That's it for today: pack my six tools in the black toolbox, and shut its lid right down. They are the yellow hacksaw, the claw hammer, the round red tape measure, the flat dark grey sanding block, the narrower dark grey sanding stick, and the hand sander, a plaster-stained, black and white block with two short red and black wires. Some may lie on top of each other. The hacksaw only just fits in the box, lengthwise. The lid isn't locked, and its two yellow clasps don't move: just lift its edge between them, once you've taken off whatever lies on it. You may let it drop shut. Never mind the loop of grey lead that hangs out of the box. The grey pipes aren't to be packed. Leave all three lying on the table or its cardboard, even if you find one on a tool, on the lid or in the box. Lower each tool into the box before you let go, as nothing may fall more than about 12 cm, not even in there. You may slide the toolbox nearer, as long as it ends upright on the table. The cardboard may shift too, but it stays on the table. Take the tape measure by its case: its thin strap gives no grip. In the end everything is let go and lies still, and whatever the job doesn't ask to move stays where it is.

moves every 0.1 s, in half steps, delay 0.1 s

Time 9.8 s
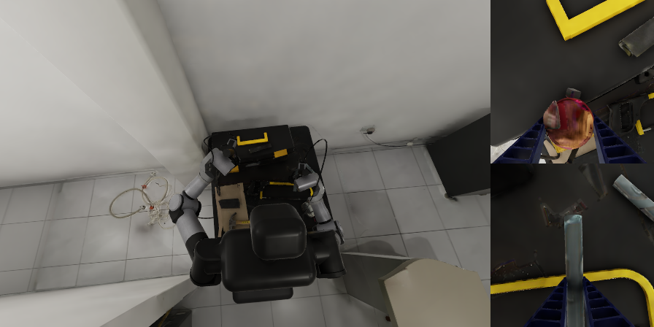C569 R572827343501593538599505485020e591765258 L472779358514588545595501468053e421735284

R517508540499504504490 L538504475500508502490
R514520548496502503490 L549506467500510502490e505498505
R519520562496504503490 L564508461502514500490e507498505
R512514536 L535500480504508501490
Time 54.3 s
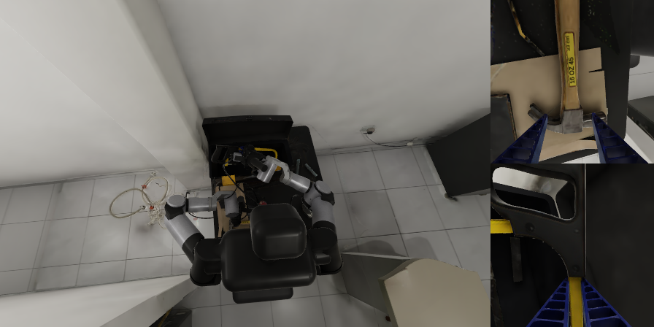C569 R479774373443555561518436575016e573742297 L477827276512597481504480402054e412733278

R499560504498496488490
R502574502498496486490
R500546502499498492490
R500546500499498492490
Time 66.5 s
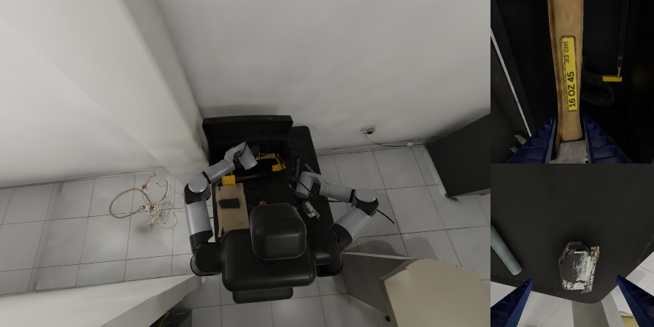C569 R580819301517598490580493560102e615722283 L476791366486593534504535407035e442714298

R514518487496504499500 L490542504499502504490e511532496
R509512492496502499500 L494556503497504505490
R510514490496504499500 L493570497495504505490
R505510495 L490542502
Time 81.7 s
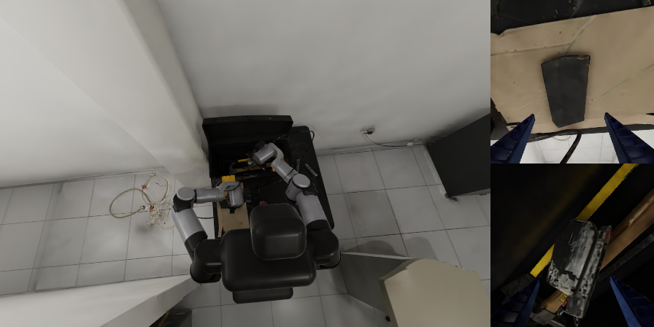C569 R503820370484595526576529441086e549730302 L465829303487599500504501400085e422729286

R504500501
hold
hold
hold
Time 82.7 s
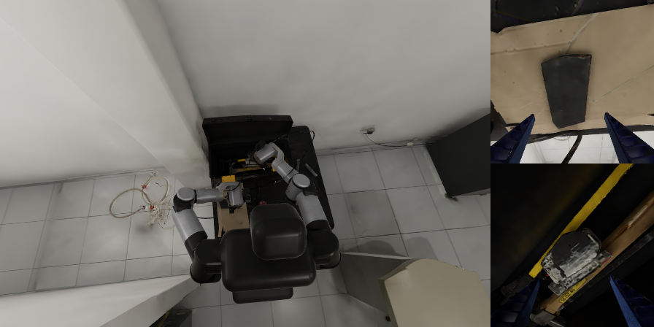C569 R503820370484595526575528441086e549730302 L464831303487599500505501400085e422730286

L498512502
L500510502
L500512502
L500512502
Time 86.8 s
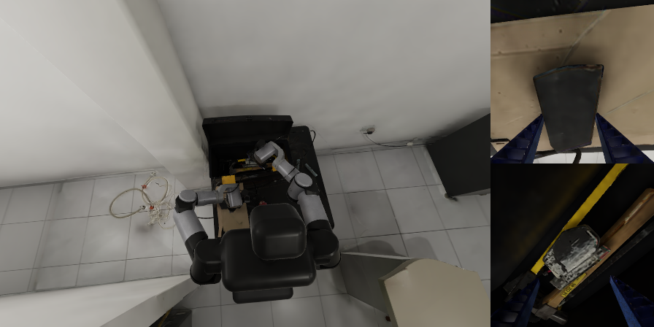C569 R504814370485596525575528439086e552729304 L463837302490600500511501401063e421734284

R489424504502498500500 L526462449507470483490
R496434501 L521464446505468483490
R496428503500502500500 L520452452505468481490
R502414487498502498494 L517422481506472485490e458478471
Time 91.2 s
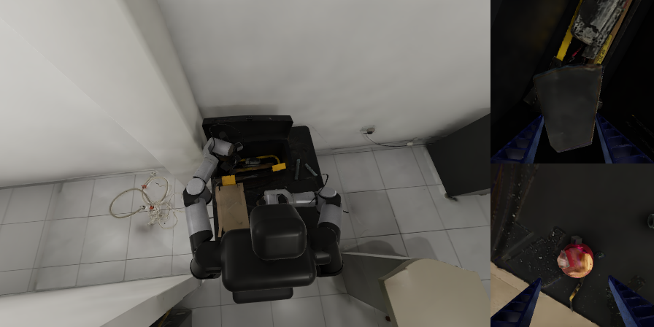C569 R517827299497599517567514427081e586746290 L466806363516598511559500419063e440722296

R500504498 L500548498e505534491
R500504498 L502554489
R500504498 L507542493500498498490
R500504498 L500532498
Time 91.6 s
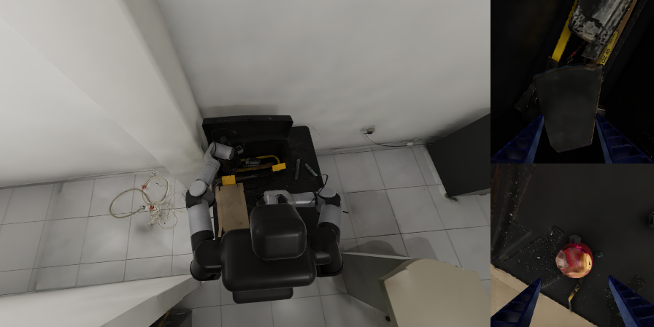C569 R517828299497599517567514427081e586747290 L466815363516598513559501420063e442727295

L500522498502498500490
L500518498
L497518496
L497518496
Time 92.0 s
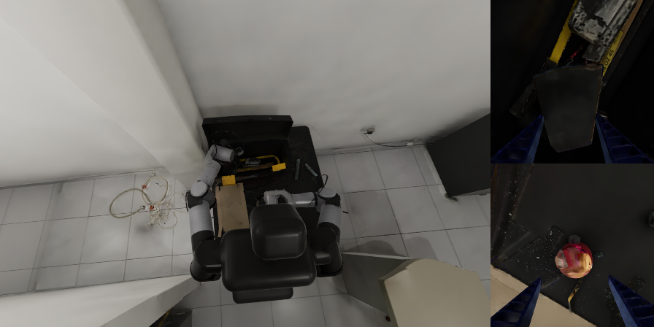C569 R517828299497599517567514427081e586747289 L466819363516598514560501420063e443730294

L497516496
L497514496
L498514498
L500514498
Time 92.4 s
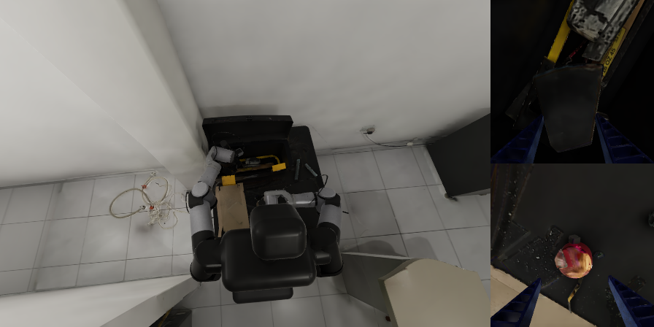C569 R517828299497599517567514427081e586747289 L466822362516598514560502420063e444731294

L500510498
L498506498500500500518
L498504498500500500518
L498502498500500500515
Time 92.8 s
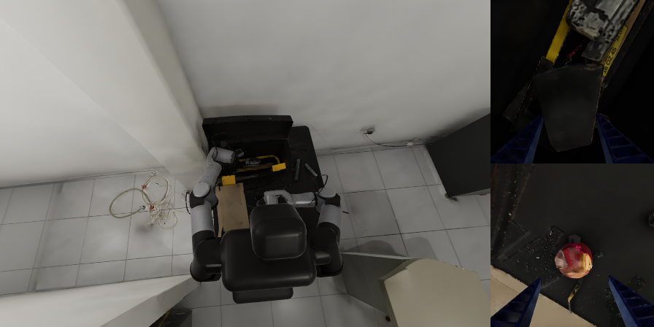C569 R517828299497599517567514427081e586747289 L466823362516598514560501420071e445731294

hold
hold
hold
hold
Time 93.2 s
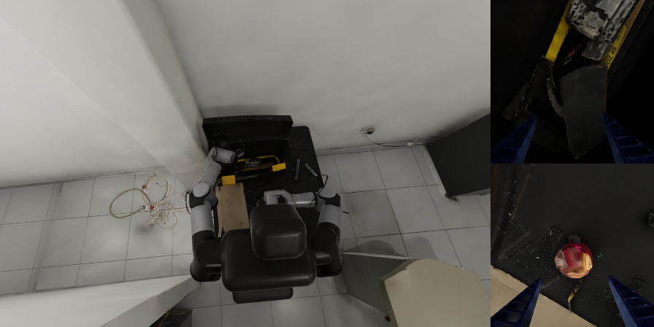C569 R517828299497599517567514427081e586747289 L466823362516598514560501420079e444731293

hold
hold
hold
hold
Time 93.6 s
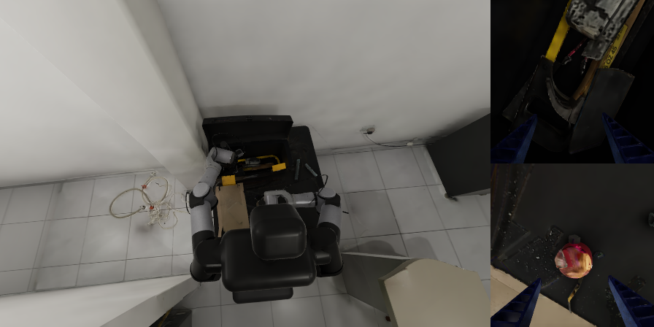C569 R517828299497599517567514427081e586747289 L466823362516598514560501420079e444731293

hold
hold
R500504500
R500508500500502498500
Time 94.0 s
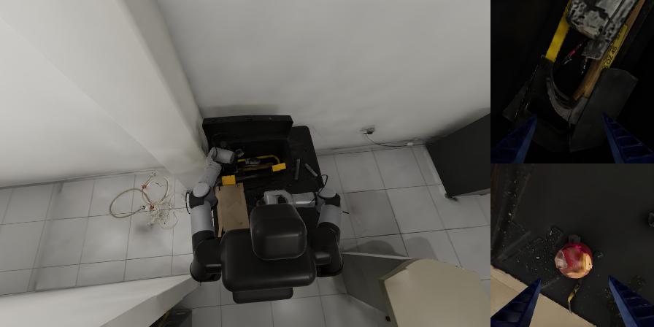C569 R517828299497599517567514427081e586747289 L466823362516598514560501420079e444731293

R500512502
R500512502502500498500
R500512502
R500512500502500498500
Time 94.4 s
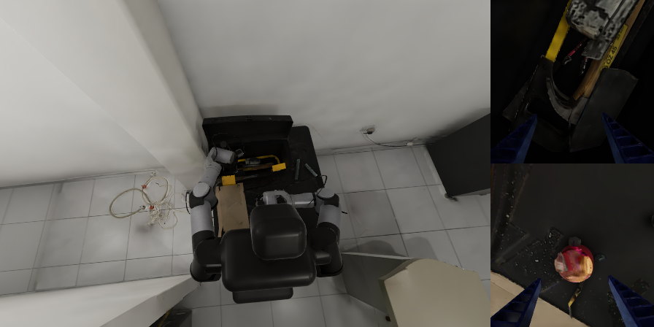C569 R517830299499598517567514427081e585748289 L466823362516598514560501420079e444731293

R501512504
R500512502502500498500
R500512502
R500508500500500498500
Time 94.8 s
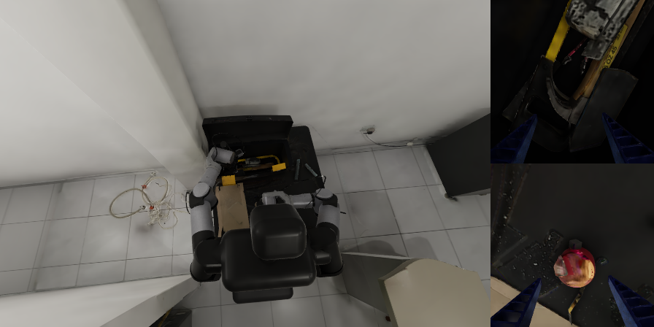C569 R516833300500598519567514427081e583749289 L466823362516598514560501420079e444731293

R500508502
R500510502
R500512502
R500512502
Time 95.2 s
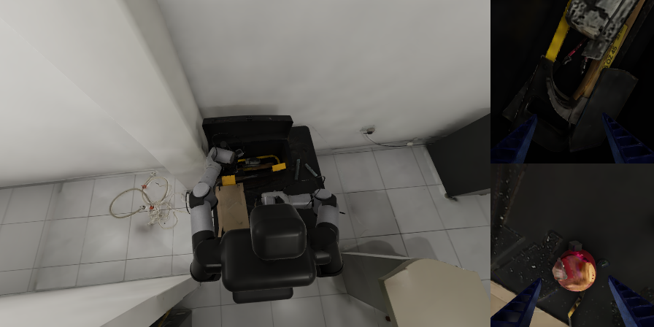C569 R516835300500598519567514427081e582750288 L466823362516598514560501420079e444731293

R501512504
R503512504
R502512502
R500512502
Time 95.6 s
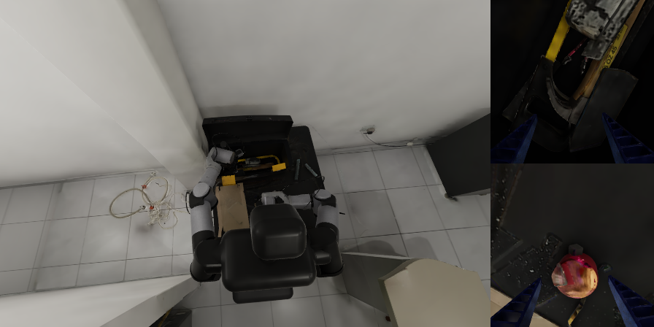C569 R517837301501598519567514427081e582750288 L466823362516598514560501420079e444731293

R500510502
R500510502
R500510502
R500506502500500498460
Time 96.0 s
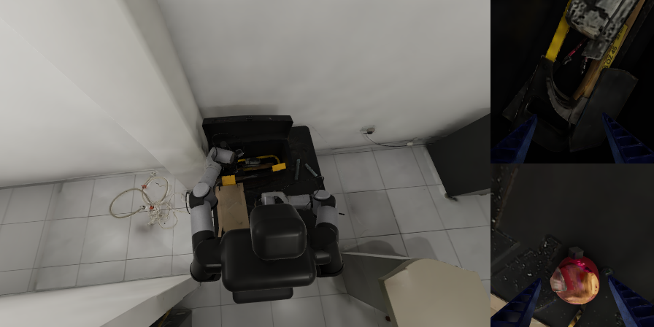C569 R516839301500598519567513427081e582751287 L466823362516598514560501420079e444731293

R500502502500500498460e499508492
R500500500500500500460e501506494
R502500500500502500460
R502500500500500500460
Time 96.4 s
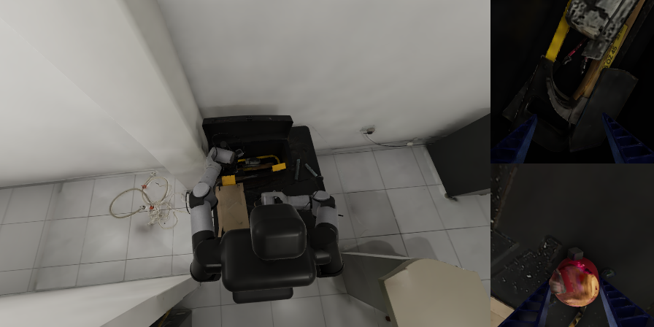C569 R516840301501598518566513426056e581752287 L466823362516598514560501420079e444731293

R502500500500500500460
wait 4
R499458508 L496456513
R496414515 L492410526502498500500
R483394543 L492384536508494497460
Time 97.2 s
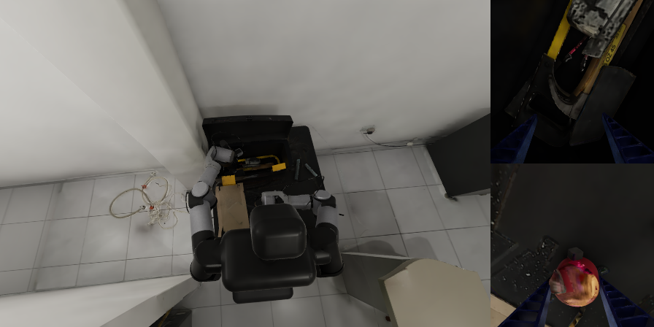C569 R517835301502598517566512426056e582750288 L465818363516598514561501421079e442729294

R482398558 L495386529508492497460
R483400568e488462535 L495388527510490496460
R483402566e483458533 L497384527511486496460
R481402566 L492386524511486496465
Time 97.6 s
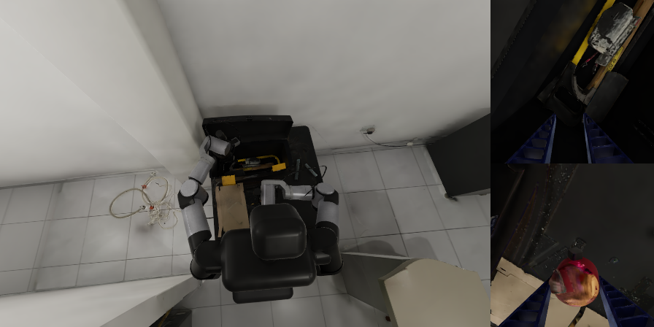C569 R515815312502598517566512426056e581742296 L463795369516596521568504426027e434719295

R484402570504500501490 L494386525511486496482
R486404573 L492386526511486496500e484466499
R486406571 L492384526513486496500e490468500
R485410578e477420534 L493386528513482494500
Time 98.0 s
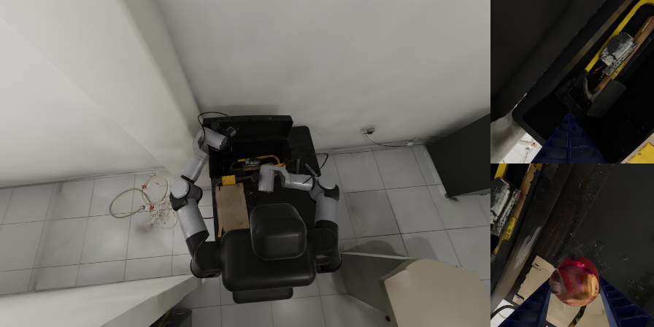C569 R512796325501598518567513427056e577731302 L460772374516594530576508435000e429711294

R485414580e475414531 L491386530515482495500
R492442583506502499490 L491404530515482495500
R491468577 L491422530513482494500
R490482569504502497490 L493432528511482494500
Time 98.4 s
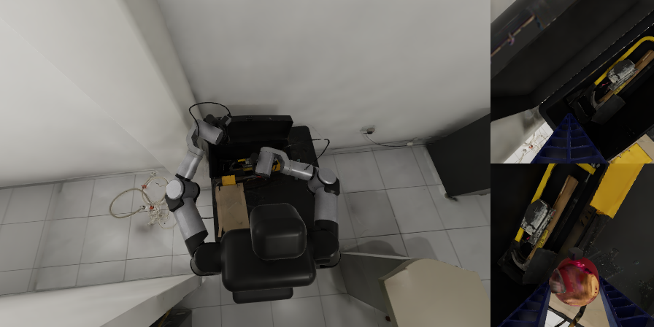C569 R510782341501598520567514427056e572718307 L458752380514590542584511447000e427703294

R493486544 L493454517508488497500
R494500546e477476506 L492458526511484494500
R492510562504500499490e466480504 L488452539517474491500
R498506549506502497490 L493458530513482494500
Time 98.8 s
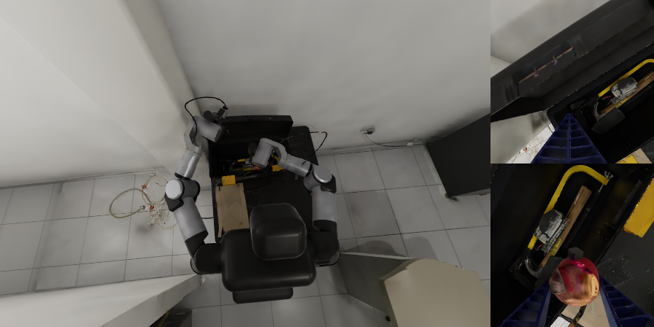C569 R508781352502598521567514427056e566715309 L456742386512586550591511460000e428700294

R497512541 L495470531513482494500
R495518552504502497490 L491472544518472489500
R498524559506504497490 L492476550520470486500
R497526555 L494484548518470489500
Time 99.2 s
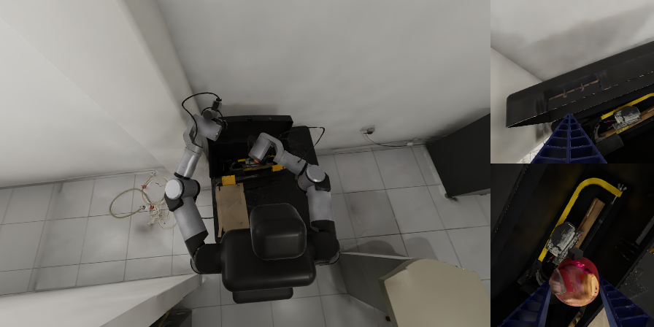C569 R508784362504597524566515427056e559714309 L454735394507578562597508479000e429699294

R503540550504502499490 L493498552518472489500
R506550548506502499490 L492504558518472489500
R507540529 L491508542511480492500e530516511
R510546512502500500490 L496524535504492497500e541514513
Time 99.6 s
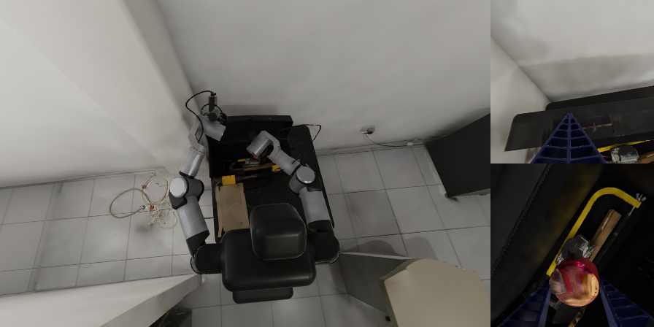C569 R508793372505596527566517427056e550716307 L452734405499569573600502500000e433700296

R512560508504498499490 L497538543502496498500
R515574504502496500490 L494546546502494498500
R509546503 L493526530
R512546500502498500490 L493510509
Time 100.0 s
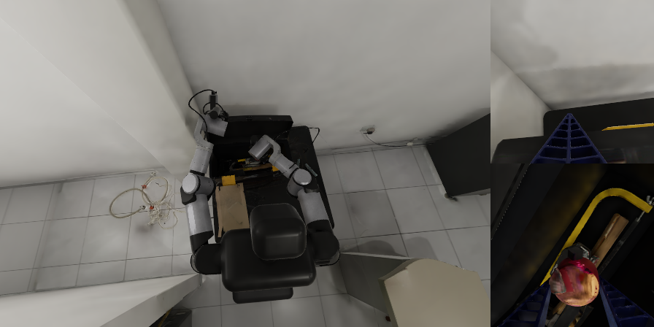C569 R510804373504596529567519428056e549722305 L451741413497567574600501503000e444702299

R510554500
R513562494502496500490 L504496501
R510546498 L504498499
R508536499502498500490 L504498499
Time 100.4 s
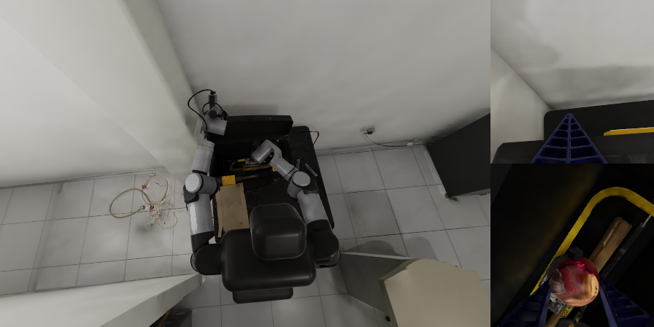C569 R513815373504595531568520430056e549727304 L451742414497567574600500504000e447701299

R506528501502496500490
R508526499
R506520501502498502490
R504516501
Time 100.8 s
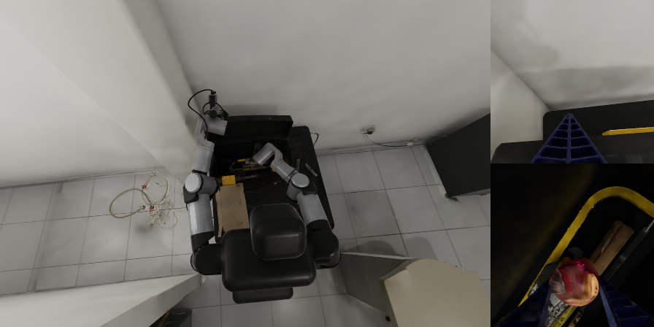C569 R515821373503595532570521431056e549730303 L451742414497567574600500504000e447701299

R504512501
R502510500
R500510500502498500490
R502510500
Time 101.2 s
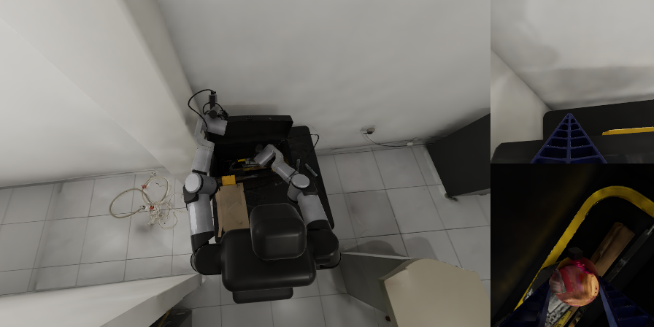C569 R516823373502594533570522432056e550731302 L451742414497567574600500504000e446701299

R500510500
R500504502500498500518
R500502498500500500518
R498500500500500500516
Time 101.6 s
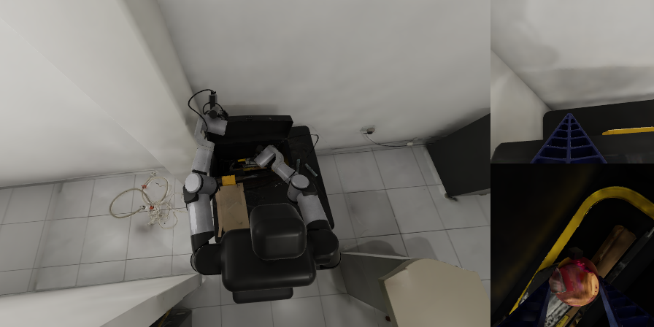C569 R516825374502594533571522433063e550732302 L451742414497567574600500504000e446701299

hold
hold
R494498501
R496498499
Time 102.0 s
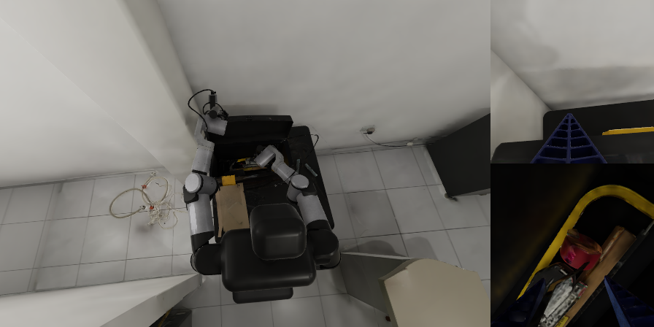C569 R516825374503594533571522433072e550732302 L451742414497567574600500504000e446701299

Re506500501
hold
hold
hold
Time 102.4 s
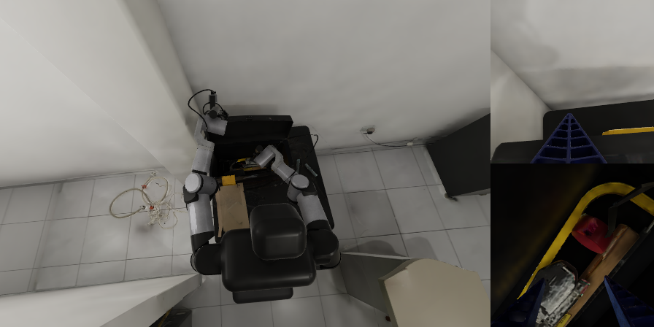C569 R516825374502594533571522433072e550732302 L451742414497567574600500504000e446701299

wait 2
R488476502
R476452502
R465434506
R464432504500498500500
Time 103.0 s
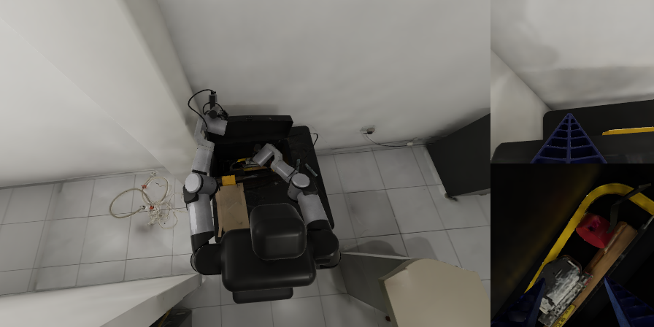C569 R513819373503594533571521433072e550729303 L451742414497567574600500504000e446701299

R466434506
R473434497500498498500
R477432486
R482434487500498498500
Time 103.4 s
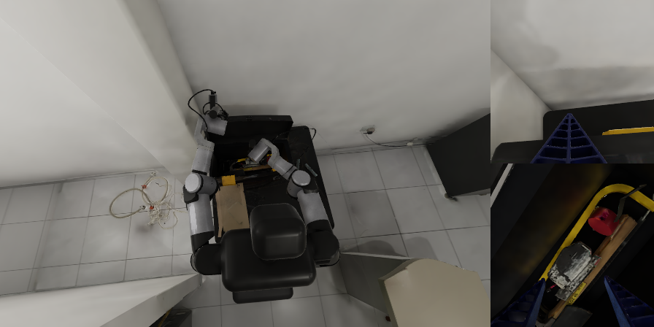C569 R508806373504595532571520433072e549723305 L451742414497567574600500504000e446701299

R490438479500496498500
R497436468498496498500
R500440467497498496500
R501446459500498498523 L500506500
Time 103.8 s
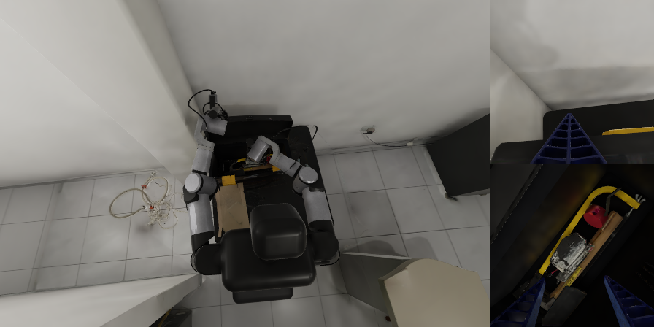C569 R507793367506595530572517433072e555718308 L451742414497567574600500504000e446701299

R507452448500496498523 L500514500
R511460447500496498512 L500516500
R512474441 L500512502
R517484436 L500510502
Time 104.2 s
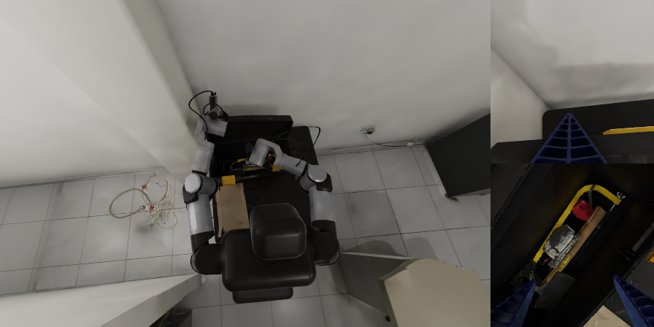C569 R510784357507595530573516434094e564714309 L451744414497567574600500504000e446702299

R517490434 L502512500
R517494434 L502510500
R521498432
R519500436
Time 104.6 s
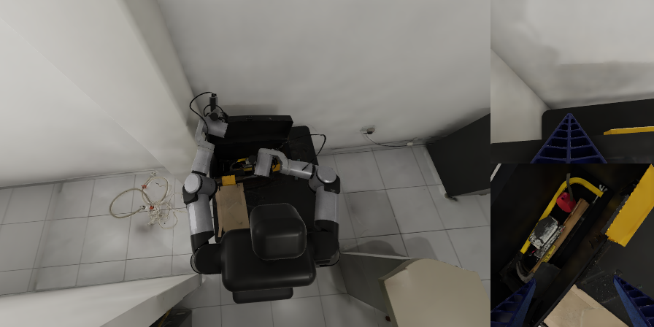C569 R514782344507595530573516434094e573715308 L451746414497567574600500504000e445704299

R517498436 L501500496498500500500
R519498434 L500498490
R519500434e528478497 L502498487496500501500
R521500433e526472498 L503498481490502500500
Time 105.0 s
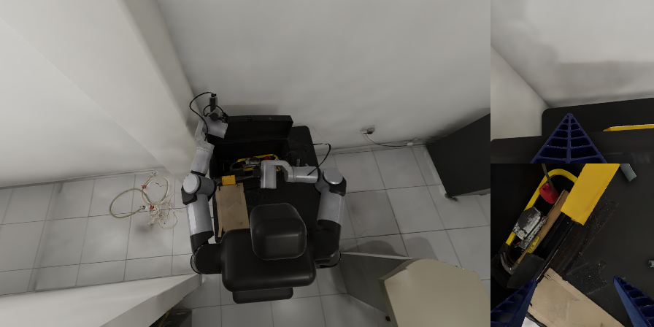C569 R518782330507595530573516434094e580715307 L451746413497568573600500505000e444704299

R523498435 L506496477488502500500
R519498436 L504494477488500500500
R510500464 L506496466484500499500
R502500489e501470504 L507494456479500497500
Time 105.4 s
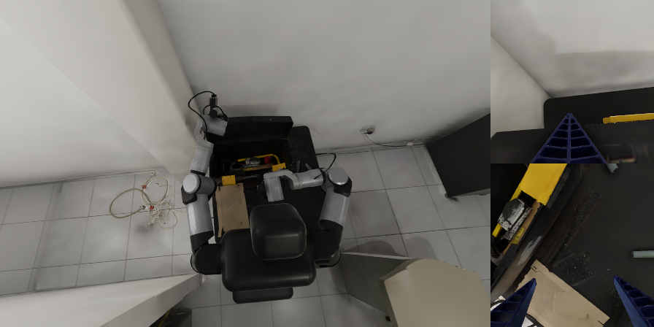C569 R522782318507595530573516434094e584712306 L451745408497574567600500504000e444701299

Re499462504 L508496450480500499500
R503498504 L507498446482500499500
L509500444484500499500
L507502444486500498500
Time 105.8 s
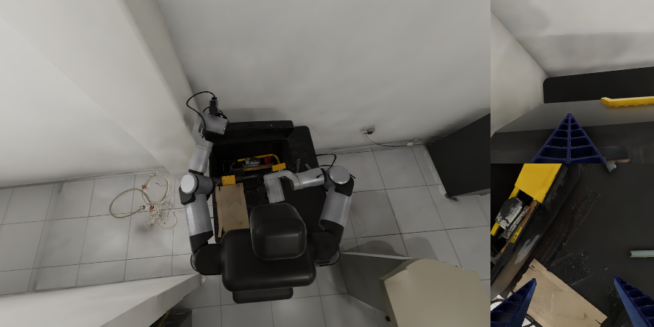C569 R523782318507595530574515434094e584708306 L452744397497583556600500505000e442699298

Re496476503 L509506446488502500500
Re496472503 L509508446490502500500
L510498450
L508486452
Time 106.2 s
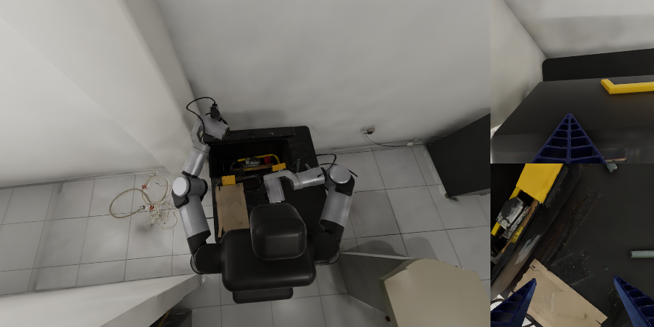C569 R522782318507595530574516434094e584706307 L453745385498588548600500505000e434701296

L507478458502502500540
L506478466500502502540
L505480473500502500540
Re496482501 L507484483500502500540
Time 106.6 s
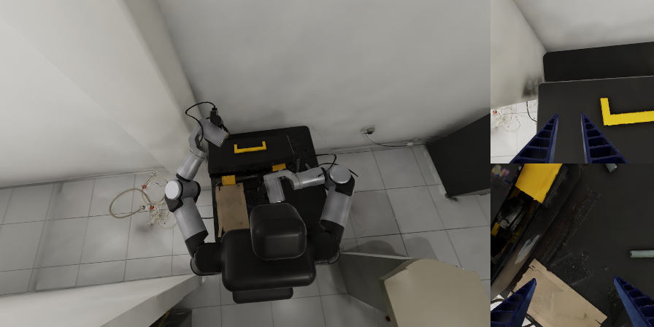C569 R522782318507595530574516434094e584705307 L454741377498588548600500505036e427702294

Re496482501 L502486487500500500540
L504488487500500500540
L502486489502502500529
L505488491500502500515e486478492
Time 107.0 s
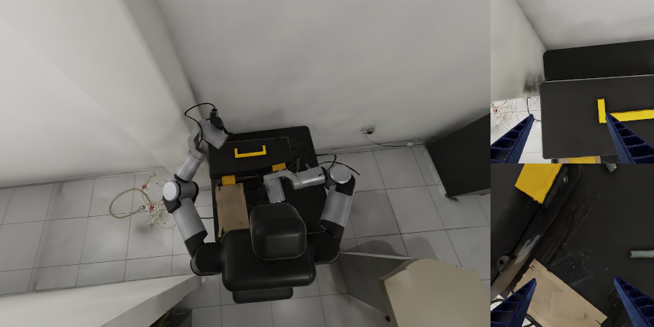C569 R523782318507595530574516434094e584703307 L454739374498587548600500504093e425701293

L503492491500500500505e488474492
L499488494
L503490491
L503492493
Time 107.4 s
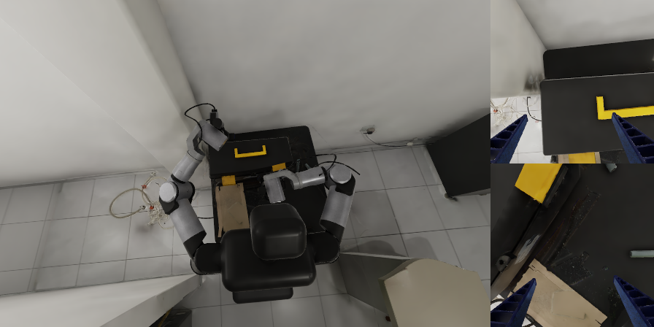C569 R522782318507595530574516434094e584703307 L455737373498587549600500504102e423698292

L502496498
Le498490498
Le498490498
hold
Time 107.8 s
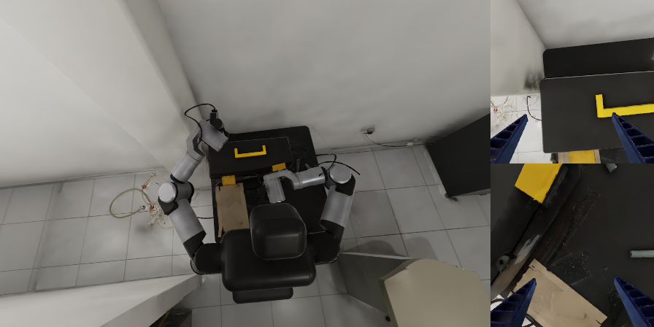C569 R522782318507595530574516434094e584703307 L455737372498588548600500504102e422697291

hold
hold
hold
hold
hold
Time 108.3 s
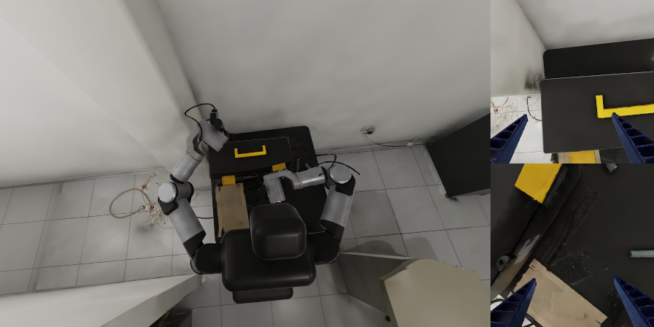C569 R522782318507595530574516434094e584703307 L455736372498587549600500504102e422697291

hold
hold
hold
hold
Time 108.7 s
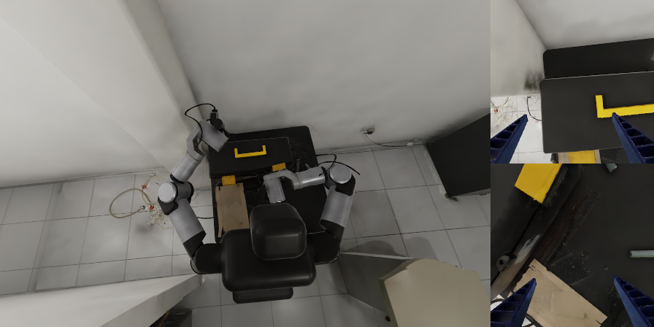C569 R522782318507595530574516434094e584703307 L455736372498587549600500504102e422697291

hold
hold
hold
hold
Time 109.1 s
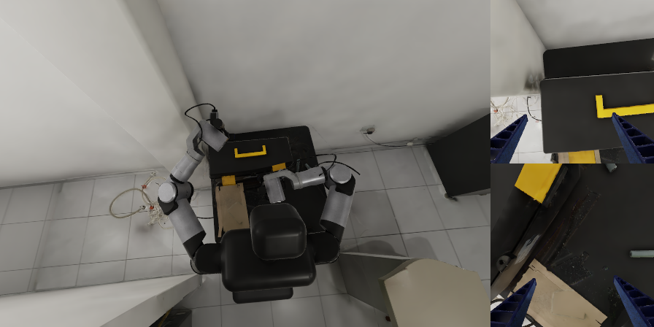C569 R522782318507595530574516434094e584703307 L455736372498587549600500504102e422697291

hold
hold
hold
hold
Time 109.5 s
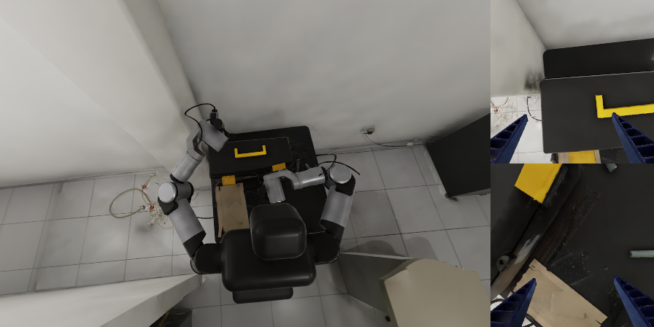C569 R522782318507595530574516434094e584703307 L455736372498587549600500504102e422697291

done
